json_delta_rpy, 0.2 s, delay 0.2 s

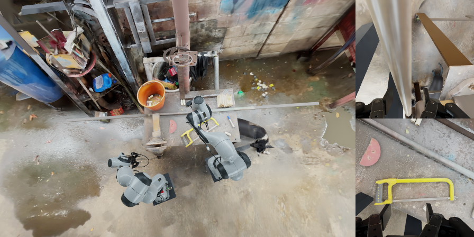R 428 -245 360, 1 -1 -100, 18 -98 1, 60. L 288 391 94, -1 -47 -88, 96 -26 13, 51. Camera 4 -6 1889, 29 -5 -96, -34 -94 -6

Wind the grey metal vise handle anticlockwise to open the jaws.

{"left": {"position": {"x": -0.4, "y": -1.7, "z": -0.2}, "rotation": {"roll": 0.4, "pitch": 0.3, "yaw": 0.1}, "grip": 0.58}}
